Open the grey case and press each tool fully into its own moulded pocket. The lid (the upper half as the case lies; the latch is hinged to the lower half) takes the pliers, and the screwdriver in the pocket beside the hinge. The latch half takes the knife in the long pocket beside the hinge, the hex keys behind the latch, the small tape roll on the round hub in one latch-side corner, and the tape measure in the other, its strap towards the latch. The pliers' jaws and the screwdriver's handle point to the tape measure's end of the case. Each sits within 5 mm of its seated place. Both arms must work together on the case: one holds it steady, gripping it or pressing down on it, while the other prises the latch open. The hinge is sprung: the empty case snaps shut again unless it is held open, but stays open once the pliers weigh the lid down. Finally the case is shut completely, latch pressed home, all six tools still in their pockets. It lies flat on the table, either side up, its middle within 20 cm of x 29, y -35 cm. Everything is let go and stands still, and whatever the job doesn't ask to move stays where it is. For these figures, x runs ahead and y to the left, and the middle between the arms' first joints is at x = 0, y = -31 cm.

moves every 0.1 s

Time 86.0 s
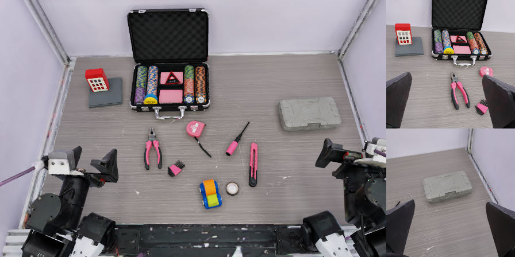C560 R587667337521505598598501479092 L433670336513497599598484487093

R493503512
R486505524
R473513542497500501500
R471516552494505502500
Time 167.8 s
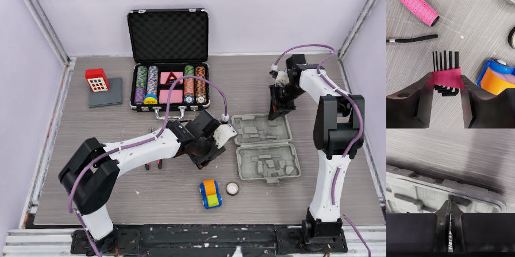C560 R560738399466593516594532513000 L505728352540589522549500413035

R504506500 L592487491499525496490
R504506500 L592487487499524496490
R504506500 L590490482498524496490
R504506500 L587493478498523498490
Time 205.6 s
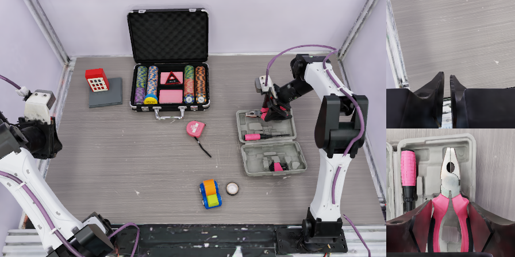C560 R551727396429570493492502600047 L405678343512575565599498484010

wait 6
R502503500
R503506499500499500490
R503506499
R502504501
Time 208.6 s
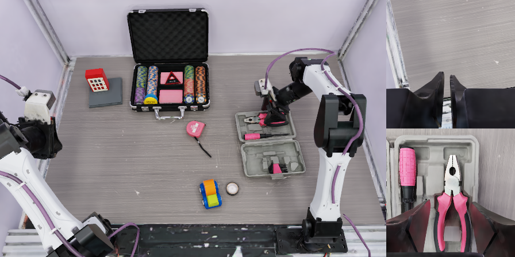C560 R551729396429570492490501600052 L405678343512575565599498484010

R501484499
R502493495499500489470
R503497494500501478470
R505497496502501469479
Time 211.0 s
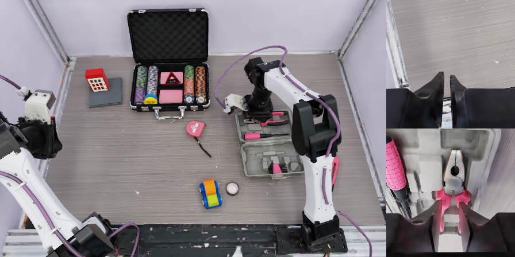C560 R551736395491600497489502599022 L405678343512575565599498484010

R509504498500502496500
R509503498499501496500
R509503498499501496500
R509503498499501496500
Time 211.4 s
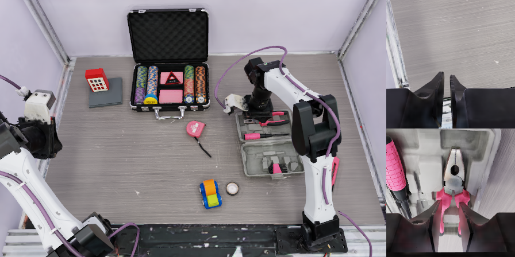C560 R551736395492600497489502599022 L405678343512575565599498484010

R509508496498501496500
R509513494497501497500
R507518492496501498500
R507522490495501498500
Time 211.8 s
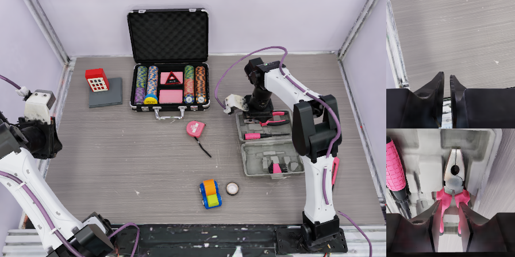C560 R551736395492600498489501599022 L405678343512575565599498484010

R507526488493501498500
R507531486492501498500
R507536484491501498500
R506540482489501498500
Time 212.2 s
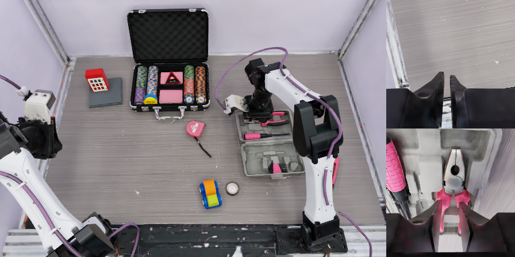C560 R551736395492600500489500599022 L405678343512575565599498484010

R506545481488501498500
R506549479486501498500
R506553477485501498500
R507558476485501498500
R507558476485501497500
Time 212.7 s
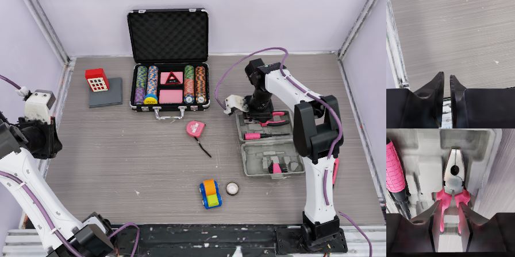C560 R551736395492600500490499599022 L405678343512575565599498484010

R506556477485501498500
R506555478485501498500
R506555478485501498500
R506545482487500498500
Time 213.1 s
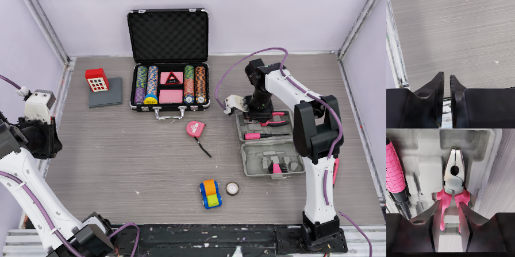C560 R551736395492600500490499600021 L405678343512575565599498484010

R506536485489500497500
R507527488491500497500
R508519491493500497500
R507510495495500497500
R507501498497500497500
R507483498497500497500
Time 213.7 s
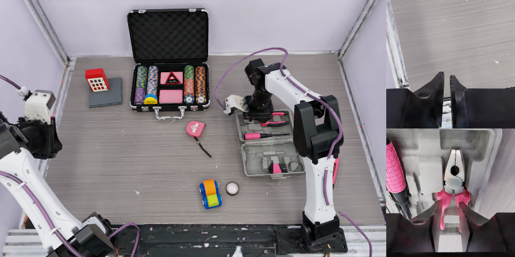C560 R552736395492600500490499600021 L405678343512575565599498484010

R507465498497500497500
R499455486497500499538
R489450474499500502538
R478461449499501504527
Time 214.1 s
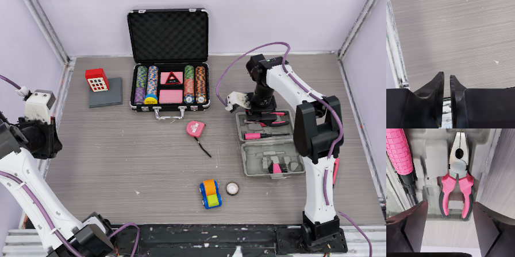C560 R554730392496600496492503600059 L405678343512575565599498484010

R468466432500501506500
R458471423502501508500
R452476428504502510500
R452482433504504512500
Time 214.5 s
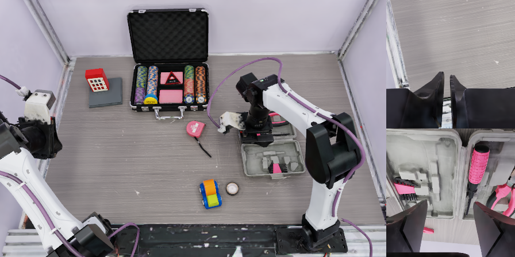C560 R545725367495600494491506599059 L405678343512575565599498484010

R454485435504506512500
R454486434503506512500
R453486433503506513500
R452490435502506513500
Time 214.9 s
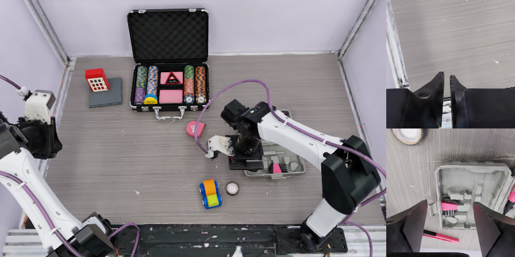C560 R534723346490599496492503600059 L405678343512575565599498484010

R452495437501507512500
R456506459500507510500
R460516479500506509500
R471512495500506508500
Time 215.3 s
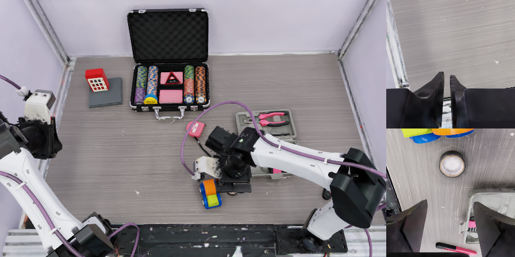C560 R525726333486599498495502600059 L405678343512575565599498484010

R479507500500504507500
R484500500500502506500
R487496499500500506500
R489496498500499505500
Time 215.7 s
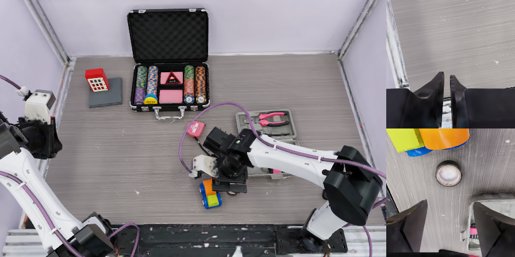C560 R523728333484599499499501600059 L405678343512575565599498484010

R490496497500499504500
R491496497500499504500
R493496497500499503500
R495496499
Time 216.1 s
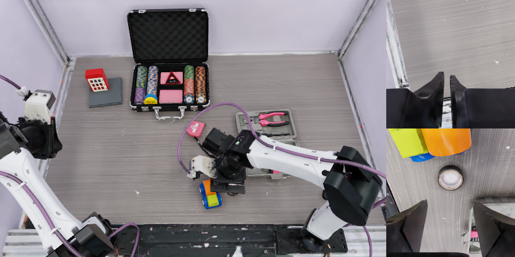C560 R521728333482598498499502600059 L405678343512575565599498484010

R497497500
R498497501
R498497501
R499497501
R499497501
R499497501
R499497501
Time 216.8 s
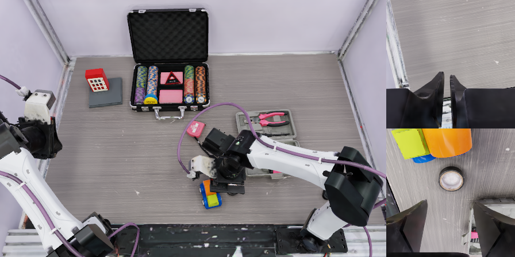C560 R521728332481598498498502600059 L405678343512575565599498484010

R499498501
hold
hold
hold
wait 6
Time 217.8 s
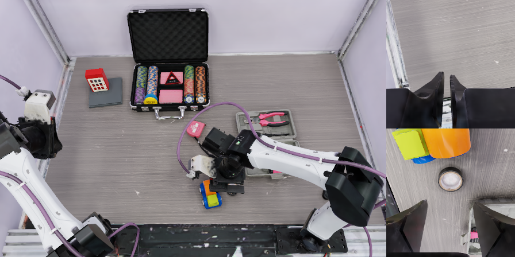C560 R520727333480598499498501600059 L405678343512575565599498484010

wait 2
R501514500
R502528500
R502541500
R505552498
R505547499
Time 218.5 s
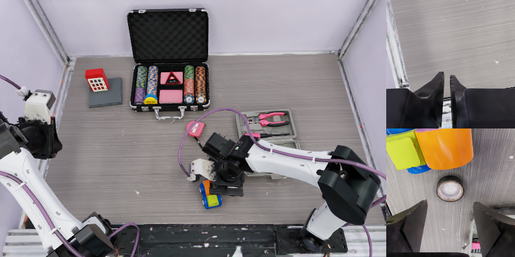C560 R520735333480598499498501600059 L405678343512575565599498484010

R503537500
R502523501
R503516500
R506515498
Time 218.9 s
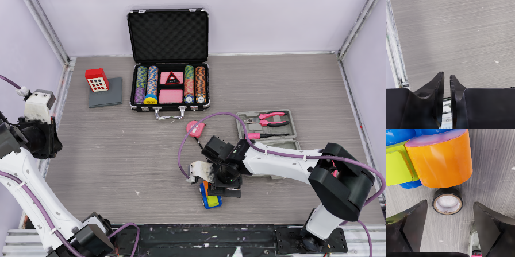C560 R518739334478597501498499600059 L405678343512575565599498484010

R509515496498499497500
R510515495497499496500
R510515495497499496500
R509513495497499496469
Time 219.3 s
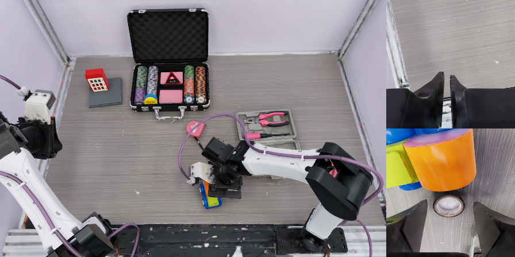C560 R520741333479598499498500600055 L405678343512575565599498484010

R506509497498499498469
R502503499499499500478
R501501500500499500488
R501501500500499500488
R501501500500499500488
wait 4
R501482500
